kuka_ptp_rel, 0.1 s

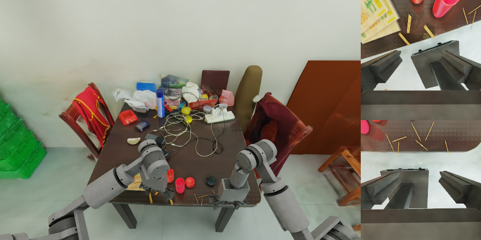R joints 115 -100 -96 -96 1 118 28, 386 -190 131, 0 0 -100, 0 -100 0, 74. L joints 54 113 -55 -76 -9 110 -42, 435 101 133, 0 0 -100, -34 -94 -1, 74. Torso joints 88. Base. Camera 105 -1 900, 73 0 -68, -1 -100 0

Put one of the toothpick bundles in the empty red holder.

SET_base({forward 4.9, left 0.6, turn_left 0.00})
